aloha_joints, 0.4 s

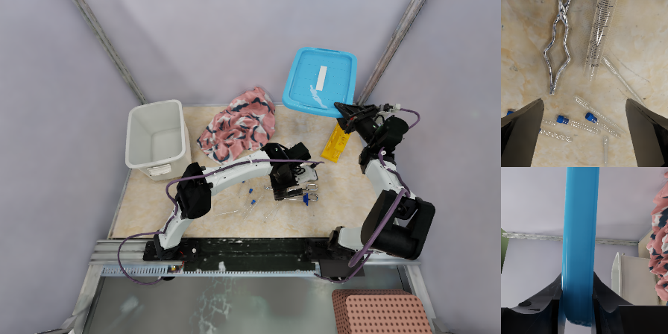R joints -19 79 47 39 -44 93, 409 -300 331, 91 41 8, 8 2 -100, 17. L joints -62 127 115 -62 5 20, 217 -111 98, 3 -28 -96, -99 -11 0, 80. Camera -108 -23 859, 48 3 -87, 0 -100 -3
[-1.088, 2.219, 2.002, -1.081, 0.095, 0.356, 0.90, -0.328, 1.380, 0.826, 0.676, -0.761, 1.631, 0.19]

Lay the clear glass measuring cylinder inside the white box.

[-1.141, 2.315, 2.094, -1.026, 0.143, 0.456, 0.91, -0.328, 1.380, 0.826, 0.676, -0.761, 1.631, 0.00]
